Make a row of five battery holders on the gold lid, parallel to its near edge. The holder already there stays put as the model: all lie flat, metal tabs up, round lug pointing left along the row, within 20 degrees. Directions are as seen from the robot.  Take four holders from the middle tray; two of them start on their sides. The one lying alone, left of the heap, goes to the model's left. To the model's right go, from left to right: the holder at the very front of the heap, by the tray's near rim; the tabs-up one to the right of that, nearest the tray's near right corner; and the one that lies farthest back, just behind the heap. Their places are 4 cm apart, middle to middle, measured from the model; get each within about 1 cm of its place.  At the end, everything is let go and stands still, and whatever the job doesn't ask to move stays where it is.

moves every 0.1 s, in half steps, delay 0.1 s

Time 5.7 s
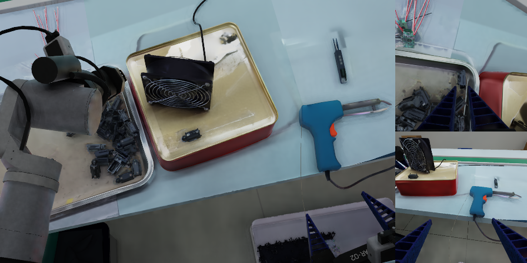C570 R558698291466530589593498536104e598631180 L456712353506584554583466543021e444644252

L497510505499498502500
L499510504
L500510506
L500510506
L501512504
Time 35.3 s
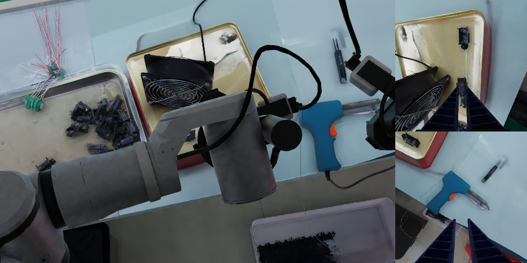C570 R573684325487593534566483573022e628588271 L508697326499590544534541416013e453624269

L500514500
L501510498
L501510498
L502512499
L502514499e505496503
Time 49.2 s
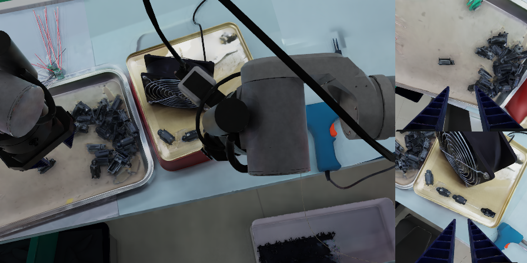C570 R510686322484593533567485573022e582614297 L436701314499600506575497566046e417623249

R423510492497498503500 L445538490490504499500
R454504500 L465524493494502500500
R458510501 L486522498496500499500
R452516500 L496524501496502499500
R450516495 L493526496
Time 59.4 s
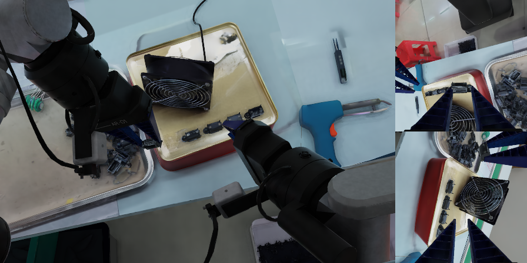C570 R511682317447560559455420540022e609627279 L482684313551581471414550489032e438614268

R484496467532490504500 L530496506485466500490
R482498466532492504500 L531496506485466500490
R481500470532492504500 L531496506485466500490
R480502472532492504500 L532496504484464500490
R476504481530492504500 L530496504486468498490
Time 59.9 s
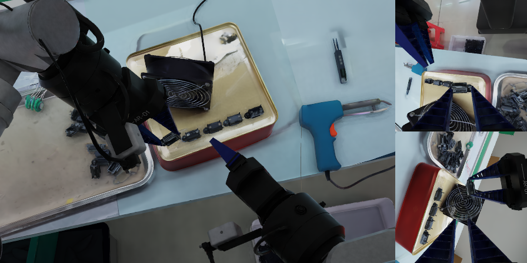C570 R505679310438536570457410508022e608638270 L490683315559578478423545454032e435616266

R476506488526492503500 L524498504490474499490
R483504494520494501500 L520498503492478500490
R487506501515496500500e493516486 L510498501496490501490
R490506508510498501500e495512488
R493504511508500502500
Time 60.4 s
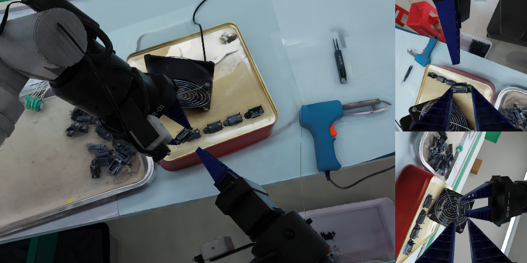C570 R501679309434522572459409491022e606643266 L494682315562577483431542441032e433617264

R493502511506498502500
R492502508506498500500
R491500510508498500500
R492500508506500502500
R497500505
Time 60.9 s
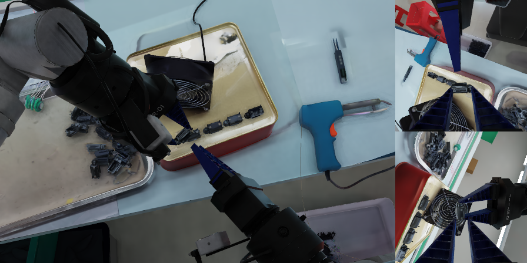C570 R499680310433518572460410485022e604645266 L494682315562577482431542441032e433617264

hold
hold
hold
R498500506
R496502509
R493504511
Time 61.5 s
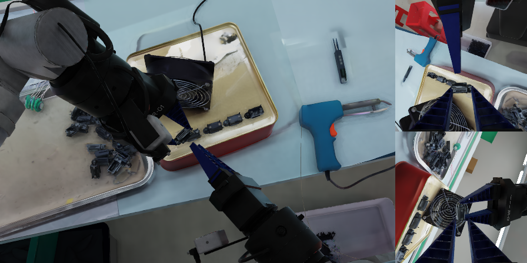C570 R498680311433518572460410485022e603645266 L494682315562577482431542441032e433617264

R496504509
R496502509
R493502511
R491500512
R494500509
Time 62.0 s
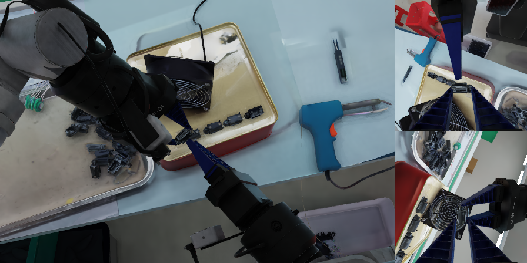C570 R497681313433518572460410485022e602645267 L494682315562577482431542441032e433617264

R494500509
R494502509
R493500511
R494500509
R497500505501500502486
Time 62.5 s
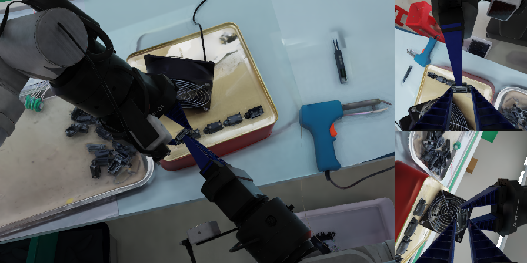C570 R495681315433517572460410485022e600646268 L494682315562577482431542441032e433617264

R499500502501500502486
R500500500500500500492
R500498500500500500494
R500500500500500500495
R500500500500500500495
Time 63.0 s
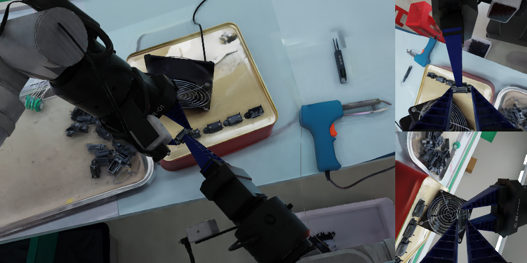C570 R495682315433517572461409485014e600646268 L494682315562577482431542441032e433617264

hold
hold
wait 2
L500500500500500500515
L500500500500500500515
L500500500500500500511
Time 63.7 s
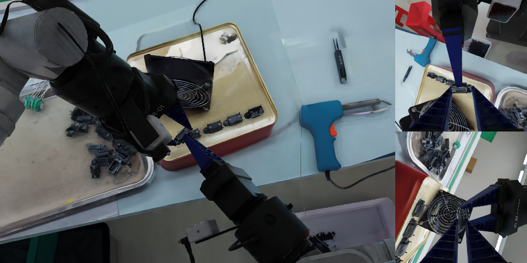C570 R495681315433517572461409485014e600646268 L494682315562577482431542441045e433617264

hold
hold
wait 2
R497506503486506496490 L491488504
R494512507473512493490 L480474507
R488506505468516496490 L459470489
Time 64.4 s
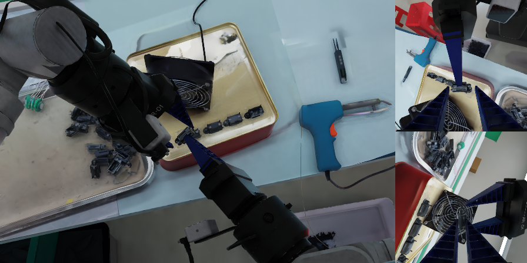C570 R495684315437527573457410496014e599646268 L492680315561577482431542441046e431616263

R488504507470516496490 L446476469
R491500504482508499490 L464490472
R492498506486506498490 L472496466
R497508505481508495490 L463500453
R490500506480510497490 L449504443
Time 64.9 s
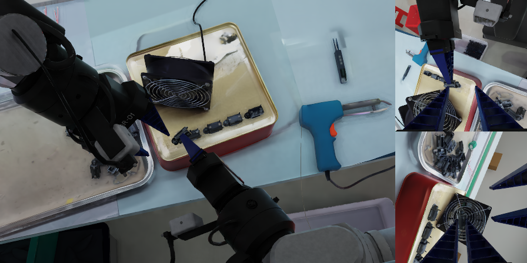C570 R493686316445544571454413519014e594647271 L481678307561577483431542441046e421615257

R495498505490506499490 L476500465
R493500504488506499490 L474500466
R495508505481510495490 L464500455
R490502508480510497490 L449504443e450478446
R495498505490506499490e484504500 L474500466e471480470
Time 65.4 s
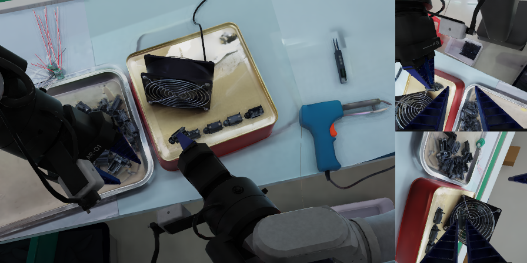C570 R492688317452557567454419536014e588647273 L472678296562576483431542441046e410613246

R497502505488506497490e484504500 L470502465
R497510503481510495490 L463502451
R494504509480512497490 L451504444
R496500507488506497490 L474500466
R497504505488506497490 L474500466
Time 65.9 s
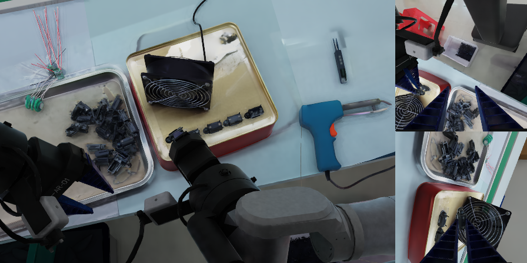C570 R491688318458566562454426549014e581647275 L463679286561577482431541441046e403609235

R497508505481510495490 L462500455
R492506506478510496490 L452504446
R493506511476512496490 L459502450
R494512509473514493490 L466500458
R494504509483510495490 L478500474
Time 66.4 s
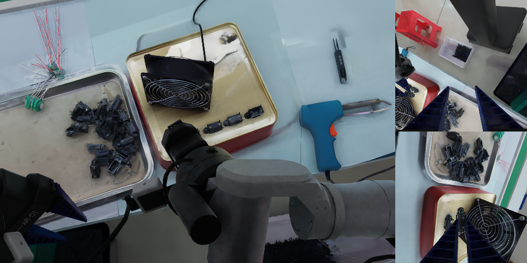C570 R489692318467580550456440567014e574646277 L453680275562577482431542441046e398605226

R496506507481510495490 L492500490
R497514503471514492490
R494512507469516494490
R498514508469516494490e459466529
R500516506469516492490e465460532
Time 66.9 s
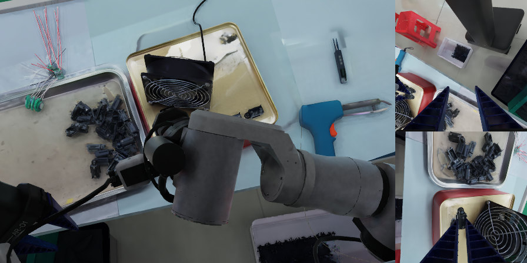C570 R488694318475591534461459582014e565643280 L452680273562577482431542441046e398604223

R500514508471516490490
R499516504483510495490
R501514504e500482515
R502514501e510482517
R505510503
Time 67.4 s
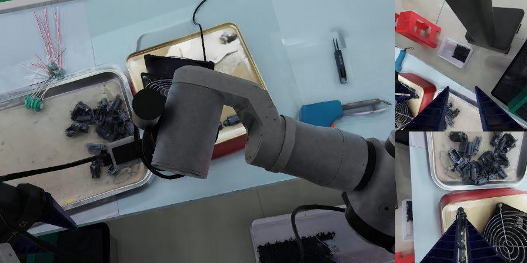C570 R488698319481596521468474591013e560637285 L452680273562577482431542441046e397604223

R502508501
R502510501
R502512499
R502510499e503488511
R501506498501500498514e503486511
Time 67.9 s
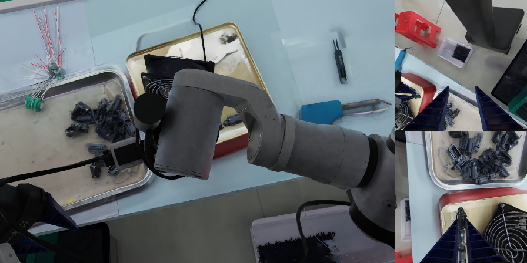C570 R488701319480596520468474591013e560636286 L452680273562577482431542441046e397604223

R503500505502500499509
R502500501500500500506
R502500501
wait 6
R500482500
R500462500
